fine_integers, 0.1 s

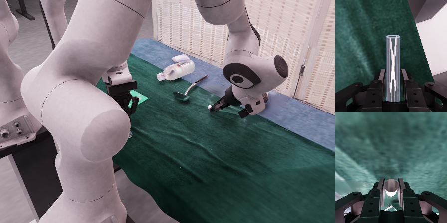R 577 -142 34, 1 65 -76, -100 2 0, 17. L 269 18 35, -8 -25 -97, -95 30 0, 19. Camera -159 -675 639, 55 60 -57, 74 -68 0
57672,-14232,3420,-17922,18272,6560,1737,26922,1848,3548,17254,-23590,2253,1902

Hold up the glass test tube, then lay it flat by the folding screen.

55315,-15078,6028,-18104,18483,6359,0,28501,1098,6127,17387,-23153,2564,0
